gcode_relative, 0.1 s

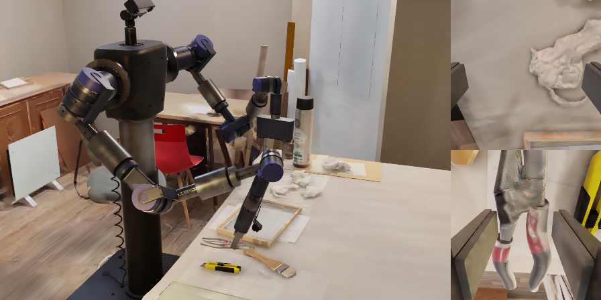R 499 -371 65, -33 -4 -94, 11 -99 0, 35. L 459 238 134, 0 -1 -100, 99 -16 0, 75. Camera 943 -1674 876, -32 88 -34, 94 34 0

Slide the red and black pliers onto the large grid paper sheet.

T1 G91 G1 X0.5 Y0.4 Z-0.3 A0.0 B-0.2 C0.0 S0.0
T2 G91 G1 X0.0 Y0.0 Z0.0 A0.0 B0.0 C0.0 S75.1
